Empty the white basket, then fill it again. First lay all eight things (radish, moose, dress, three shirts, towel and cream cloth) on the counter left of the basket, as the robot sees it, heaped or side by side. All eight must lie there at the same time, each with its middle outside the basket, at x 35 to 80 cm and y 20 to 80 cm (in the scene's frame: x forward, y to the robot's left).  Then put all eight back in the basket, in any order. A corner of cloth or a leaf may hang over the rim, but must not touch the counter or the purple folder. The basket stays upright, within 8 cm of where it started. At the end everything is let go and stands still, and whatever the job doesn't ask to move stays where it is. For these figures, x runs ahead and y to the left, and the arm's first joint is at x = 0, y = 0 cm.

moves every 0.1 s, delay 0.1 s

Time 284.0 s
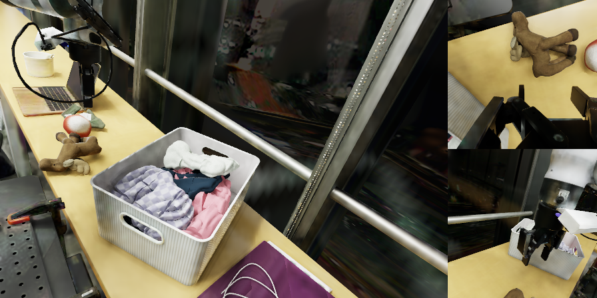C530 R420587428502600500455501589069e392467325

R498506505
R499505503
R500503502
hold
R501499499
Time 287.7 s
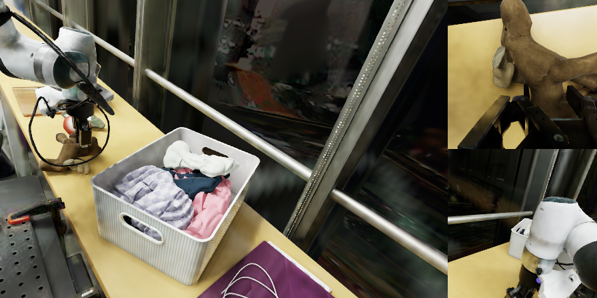C530 R414627429501600500443500582052e399483343

R498510498499499500460
R497511499499499500460
R497511499499499500460
R496511499499499501460
R496511498
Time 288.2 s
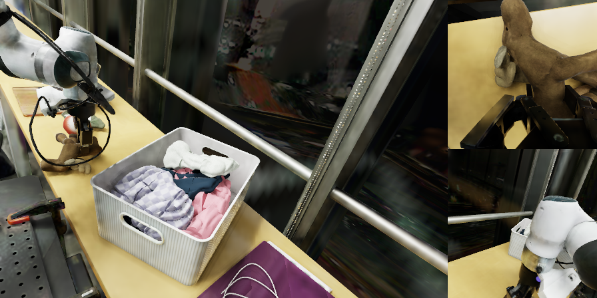C530 R415627429501600500444500583049e398482342

R496511498
R496511498
R496511498
R496502498
R496494498
R498477497
R500460496
R507440493
R513424490
R521416484
R526416478
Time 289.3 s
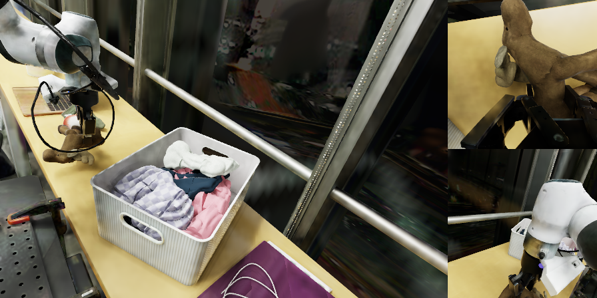C530 R419613429503600499444502583049e397477337

R529421473501499503490
R529425471501498503490
R527429469500498503490
R526431470500498503490
R520440474501498503490
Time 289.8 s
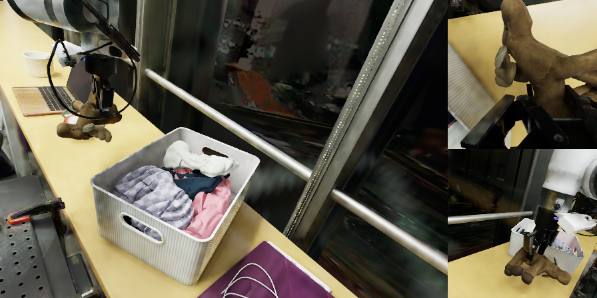C530 R434588422503600499444503583049e395467324

R516448478501498504490
R506464485501498504490
R499477490501498504490
R494486494501498504490
R492490496501498504490
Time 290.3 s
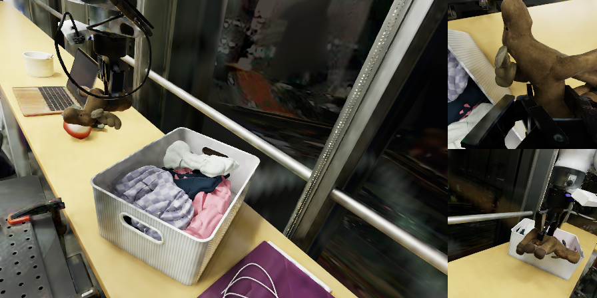C530 R440577417503600499445502583049e394464317

R492490496501498504490
R492490496501498504490
R494490496501498503490
R497491497
R498494497
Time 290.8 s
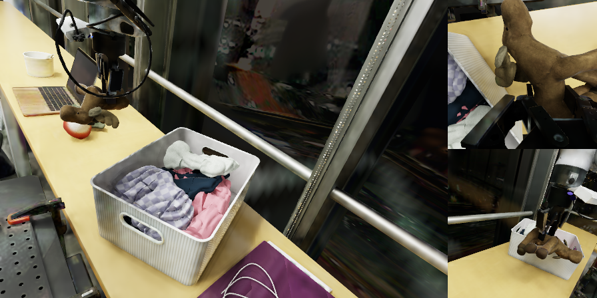C530 R439575417500600500443500582049e393463316

R498498498
R498502499
R499503499
R500503499
R501502500
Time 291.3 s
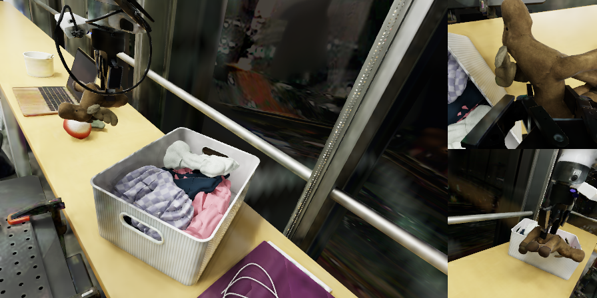C530 R438574416500600500443500582049e393463315

hold
hold
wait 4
R511500496500498499490
R521501489500496499490
R533501481500494499490
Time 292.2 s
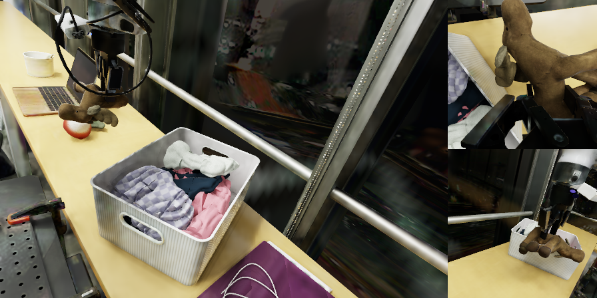C530 R439575415500600500442500581049e393463314

R541501476500493499490
R545500473500493499490
R532499480500495499490
R530499481500495500490
R530498481500494500490
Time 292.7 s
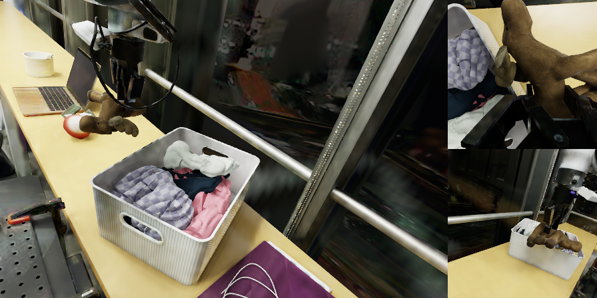C530 R455575406500600500436500577049e396463313

R535498478500492500490
R528498482500494500490
R530498482500494500490
R532498482500494500490
R537498480500493500490
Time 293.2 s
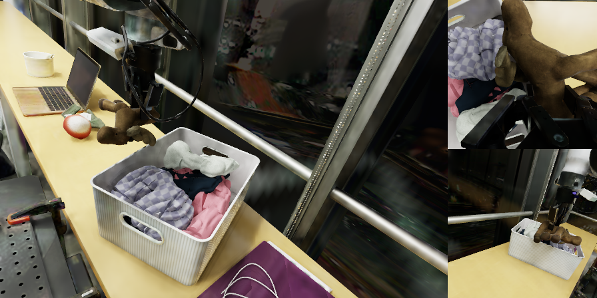C530 R465575399500600500431500572049e398463311

R531498485500495500490
R533498485500494500490
R536498486500494501490
R541499484500493501490
R533500488500494501490
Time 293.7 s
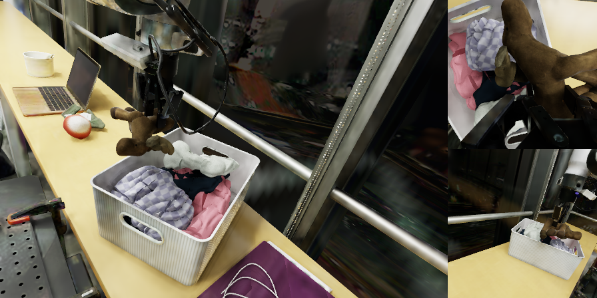C530 R477574391501600501425501567048e401463310

R535503487499494501490
R537504487499494501490
R541504484499493501490
R534504489499495502490
R535508487499494502490
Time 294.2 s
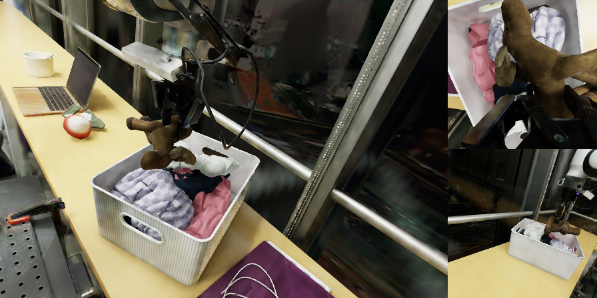C530 R490575383502600501421501561048e405464310

R536512487499493502490
R540515484498491502490
R533513489499493501490
R531520491499495501490
R529528493499496501490
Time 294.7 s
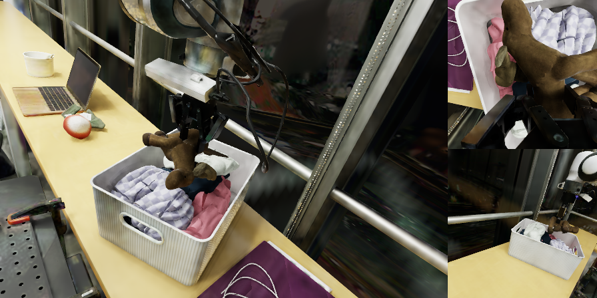C530 R501579376501600501416500555048e411467311

R531535493499495501490
R525529496499496500490
R521533499
R517537502
R513534504
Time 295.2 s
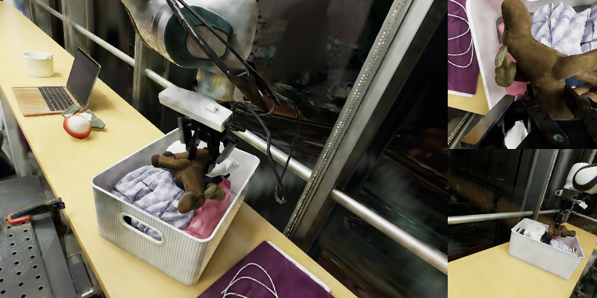C530 R507590373500600500415500552048e416471313

R510530504
R509526503
R508522503
R509519501500500500514
R510517500500500501507
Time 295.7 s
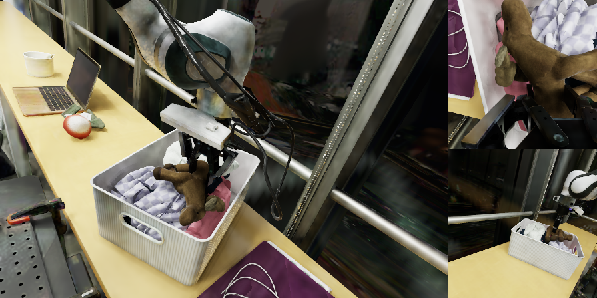C530 R508597373501600501415500552048e420474315

R511514499499500501514
R511513498499499501508
R509511499499499501512
R508510500499499501506
R507501501499499500505
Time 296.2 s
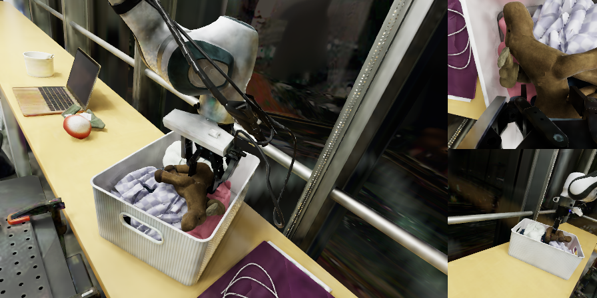C530 R510598372500600501415500552069e421475315

R506492502
R505479502
R504467502
R502463500
R501463499
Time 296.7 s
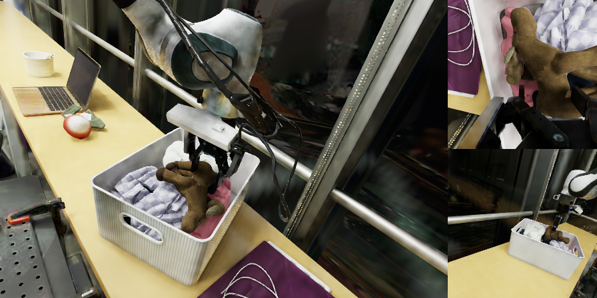C530 R511592373501600502415500552068e420474314

R499475498
R499487498
R499497498498499502500
R499501498498499502500
R500502498498499502500
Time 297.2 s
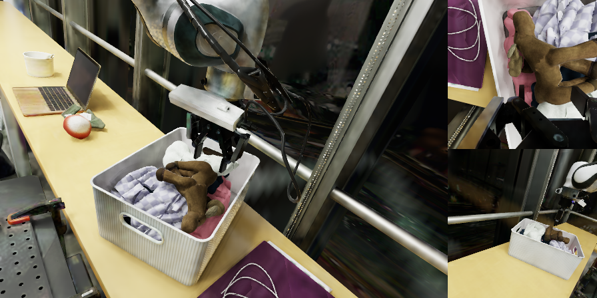C530 R511586373502600502415500552068e417472313

R500501498
hold
R503501500
R503501502
R502502502
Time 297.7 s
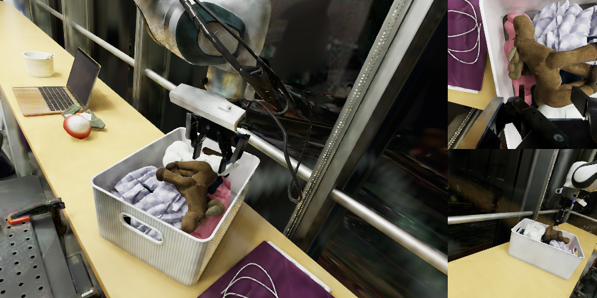C530 R511585372500600501414500551068e418472313

R501502502
R501502501
hold
hold
hold
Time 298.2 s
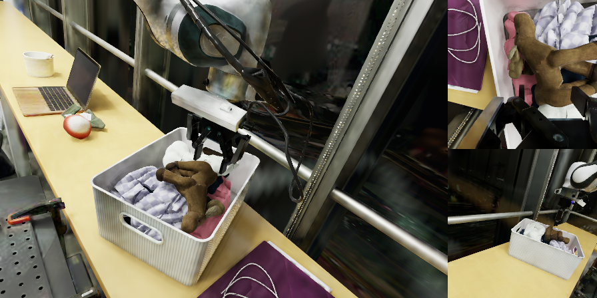C530 R511586373500600500414500551068e418472314

hold
hold
R489499508500501500522
R479499517499502501522
R468499525499504501519
R461499530499505501510
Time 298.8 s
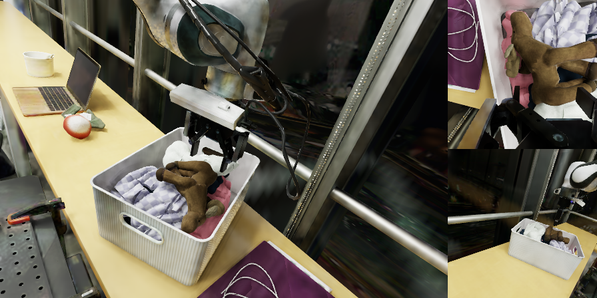C530 R507586378499600500414499552089e417472315

R458498531499506501500
R466498520499505501500
R465497517498506501500
R464497516498506501500
R460496519498506501500
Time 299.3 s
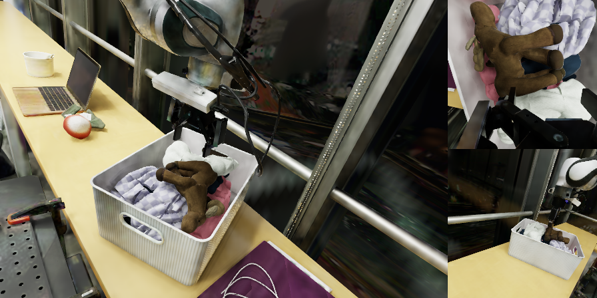C530 R497587388497600499417498555090e414472318

R466496515499505500500
R464496516499505500500
R463496517498506501500
R459496519498507501500
R466496515498506500500
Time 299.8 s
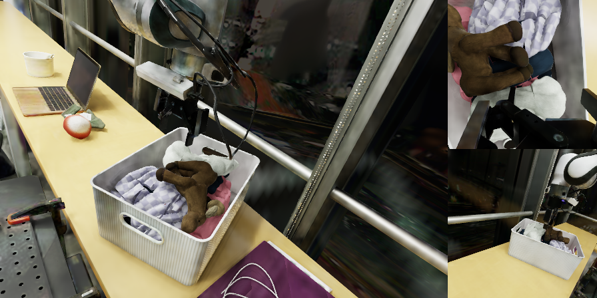C530 R485587398495600498419497559090e412472321

R465496517498505500500
R465496518498506500500
R462496521498506501500
R469496516499505500500
R469496518499505500500
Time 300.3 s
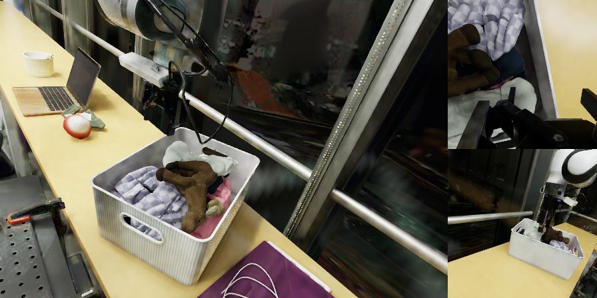C530 R472587407493600496422497562090e409472323

R468496520499506501500
R464496524498507501500
R471496520498506501500
R470497523498506501500
R469499525498506501500
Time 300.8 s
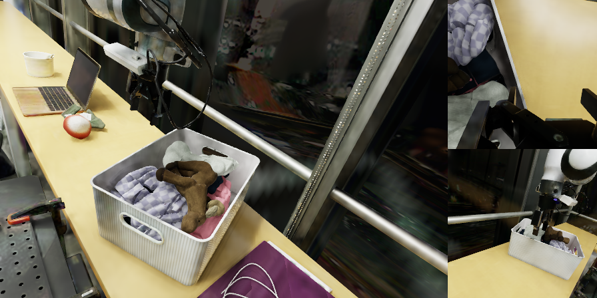C530 R461585415492600495424497565090e406472326

R466501529498506501500
R473502524499505501500
R472502525499506501500
R471502526499506502500
R467501529498507502500
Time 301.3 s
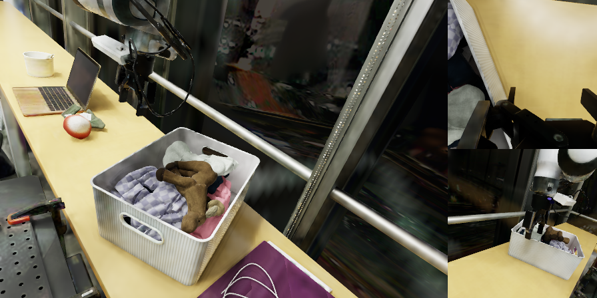C530 R449585425490599495427496569090e404474330

R473501524498506501500
R471501526498506501500
R470501527498506501500
R467501530498507502500
R473501525499506501500
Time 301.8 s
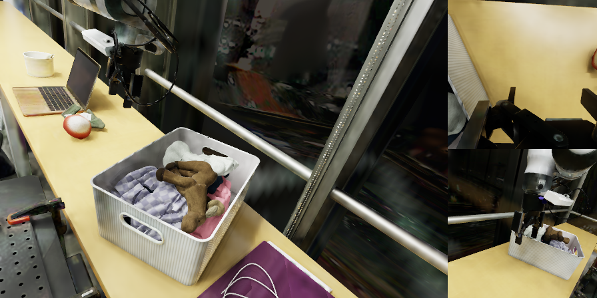C530 R438585434488599494431496572090e402477335

R472501526499506501500
R471501527498506501500
R466501531498507502500
R473501526498506502500
R472502527498506502500
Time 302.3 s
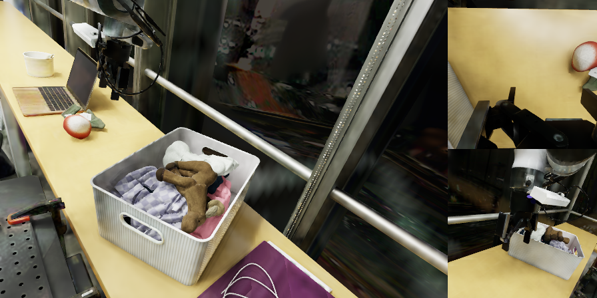C530 R426585444486599493434496575090e401481340

R471502528498506502500
R467501532498507502500
R473501527499506501500
R472502528499506501500
R473502526498506501500
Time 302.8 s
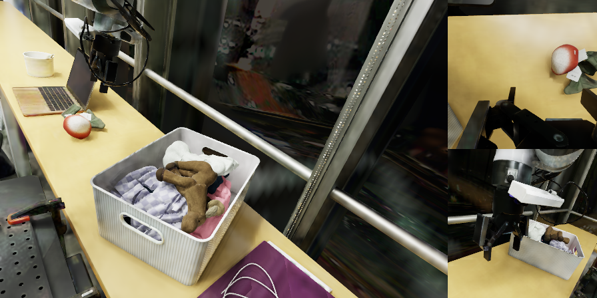C530 R415585453484598493437496577090e399486346

R474501526498506501500
R476501524498506501500
R482501521499505501500
R485501517499505501500
R489501515499505501500
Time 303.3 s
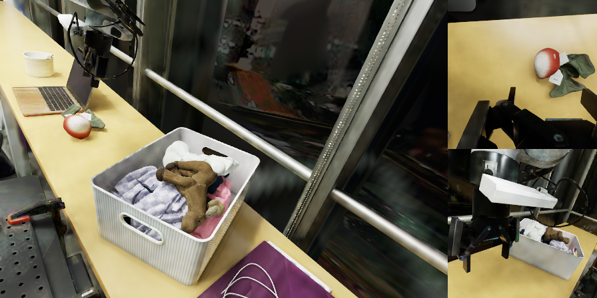C530 R406585460483598492439496579090e396491351

R490501512499505501500
R491501511499505501500
R491501510499504501500
R490501510499504501500
R490500510499504501500
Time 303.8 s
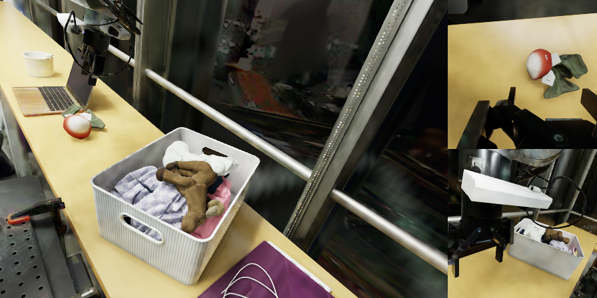C530 R403585464482598492440496580090e396494353

R492500508499504500500
R494500506499504500500
R497501504500504500500
R498501503500503500500
R499501503500503500500
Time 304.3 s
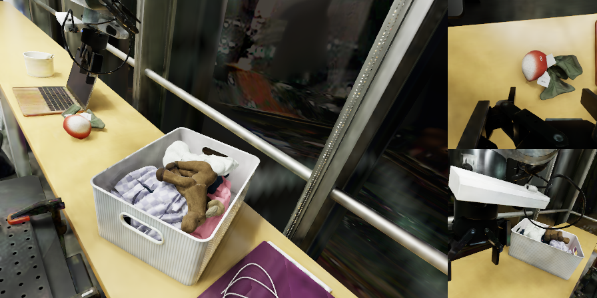C530 R402585465482598491441496581090e395496355

R499501503500503500500
R499501502
hold
hold
R502500501
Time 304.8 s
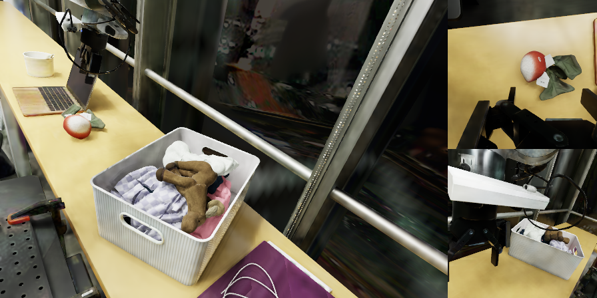C530 R401585465481598492443496582090e395496355

R502500501
R502500501
hold
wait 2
R500511498500503500500
R499522496501507501500
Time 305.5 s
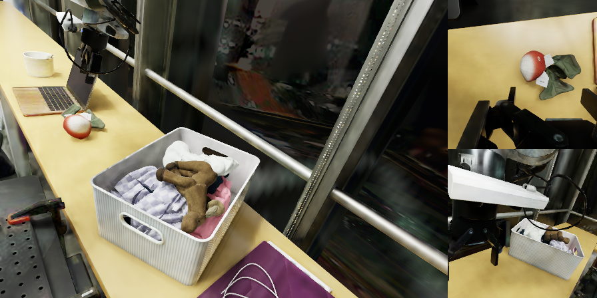C530 R401585466481598492444496583090e396497355

R498536492501512501500
R496545487501515503500
R494544484501515504500
R492544483502514504500
R491543483502513504500
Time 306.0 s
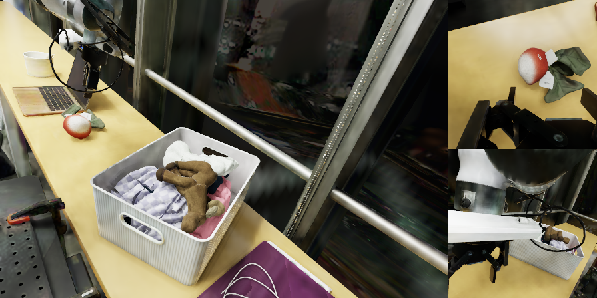C530 R401601465479598497457493590090e397497355

R490541484501512503500
R489542486500509503500
R488543488500506502500
R488539491500504502500
R488535493500503501500
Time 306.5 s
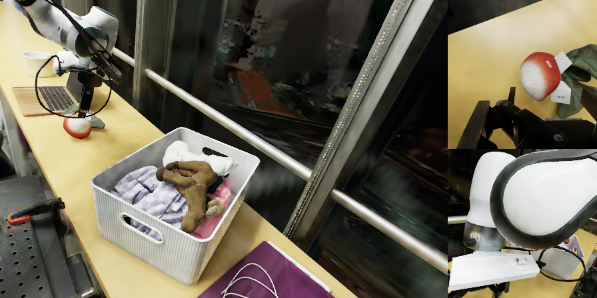C530 R397619462477597500466492594090e397500356

R489530495
R491524496
R493520496
R494518496
R495517497
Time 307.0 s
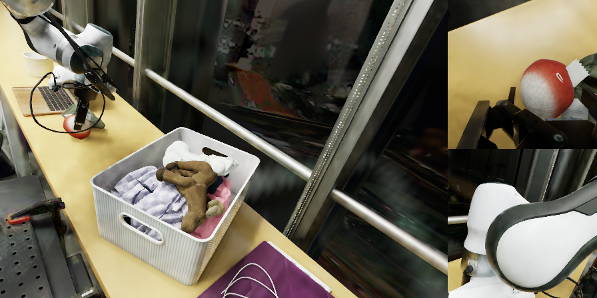C530 R394628462477597500466492594090e397504359

R497512497
R498507498
R499502498
hold
R499499499501501501460
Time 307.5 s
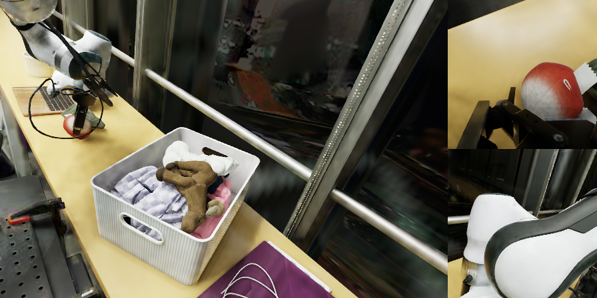C530 R394631461477597500466492594090e397506359

R499499499501501501460
R500499498500501501460
R501499497500500500460
R502500496500500500460
R501500496500499499460
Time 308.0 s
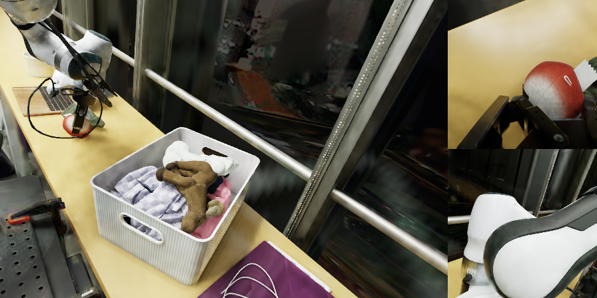C530 R393631462476597501468491594058e396506359

R501500496500499499460
R501499496500499499460
R501499496500499500460
R501499496
R501499496
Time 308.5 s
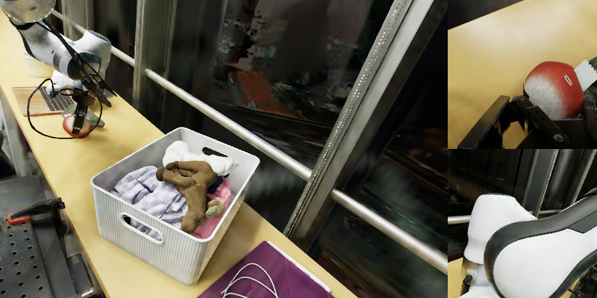C530 R393631462476597501467491594058e396506359

R501499497
hold
R500491500
R500483501
R502466499
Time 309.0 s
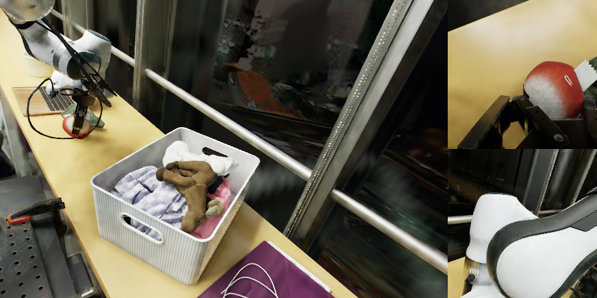C530 R394630461477597501467491594058e396503358

R503451498
R511438490
R517430484
R527432475
R534437469
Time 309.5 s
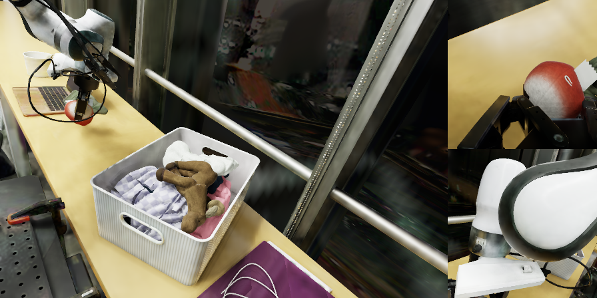C530 R399611459477597502467490594058e397493352

R538443465
R540447463
R539448463
R539448464
R537447466
